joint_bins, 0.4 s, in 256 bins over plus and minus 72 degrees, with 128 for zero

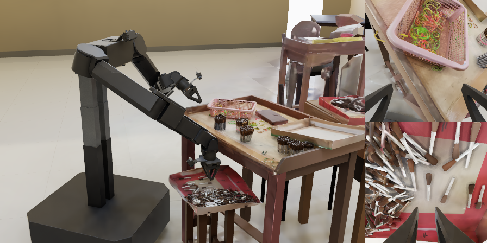R joints -68 13 116 -46 88 -2 -51, 537 -125 -171, 4 1 -100, -65 76 -2, 23. L joints 17 -36 -43 136 22 80 -67, 368 224 65, 78 -3 -63, 27 -89 37, 99. Camera 998 -1725 695, -33 88 -34, 94 35 0

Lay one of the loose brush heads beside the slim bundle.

129 128 125 128 129 128 127 59 128 128 128 128 128 128 128 252
